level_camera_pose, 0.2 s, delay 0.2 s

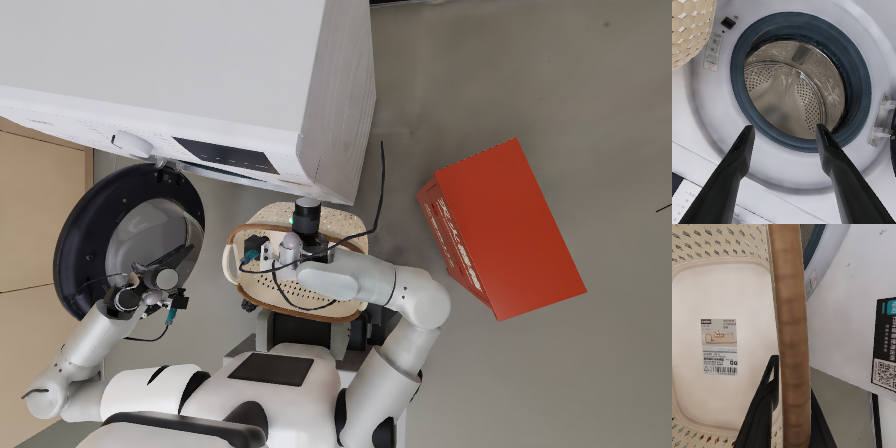R -175 545 1, -44 79 43, 18 -39 90, 7. L -432 581 -56, 33 73 61, -87 48 -10, 40. Camera 1236, -16 99 0, 99 16 0
R456636250456579543518461590007 L392645236533573561413548490040

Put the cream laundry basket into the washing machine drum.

R445643253470584545518458589000 L400644231536583543407530520041
